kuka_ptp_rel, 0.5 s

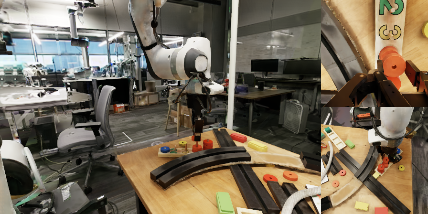R joints 13 23 -2 -120 1 145 55, 577 113 76, 0 1 -100, 70 71 1, 36. Camera 83 -277 338, 62 75 -23, 77 -64 -3

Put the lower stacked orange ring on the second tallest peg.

PTP_REL {A1 0.28, A2 -0.04, A3 -0.28, A4 -0.07, A5 0.21, A6 0.01, A7 -0.11}
GRIP(25.4)
